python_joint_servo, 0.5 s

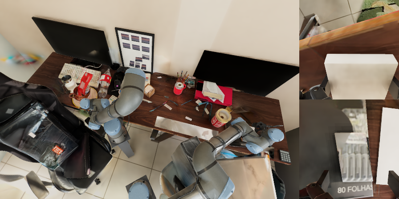R joints -87 -148 -46 -64 97 -50, 898 -274 69, 20 13 -97, 79 -60 8, 87. L joints 58 -66 -160 -56 69 -61, 1 496 17, 36 21 -91, -50 86 0, 80. Camera 77 -209 1194, 22 45 -86, 90 -45 0
right.servo_j([-1.513, -2.582, -0.801, -1.120, 1.698, -0.873])
right.gripper.move(0.087)
left.servo_j([1.011, -1.159, -2.798, -0.969, 1.203, -1.057])
left.gripper.move(0.080)

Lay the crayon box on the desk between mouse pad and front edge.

right.gripper.move(0.088)
left.servo_j([1.012, -1.186, -2.810, -0.934, 1.203, -1.055])
left.gripper.move(0.088)
